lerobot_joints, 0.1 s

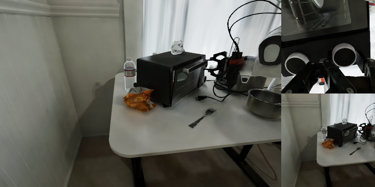R joints 1 30 5 -123 150 124 -68, 694 168 155, 84 51 -17, 25 -8 97, 42. Camera 18 666 366, 87 -16 -46, -18 -98 1
{"j1.pos": 0.9, "j2.pos": 30.3, "j3.pos": 5.5, "j4.pos": -123.0, "j5.pos": 150.0, "j6.pos": 124.3, "j7.pos": -67.8, "grip.pos": 51}

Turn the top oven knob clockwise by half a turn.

{"j1.pos": -4.9, "j2.pos": 30.8, "j3.pos": 11.1, "j4.pos": -122.4, "j5.pos": 147.6, "j6.pos": 125.8, "j7.pos": -35.4, "grip.pos": 3}
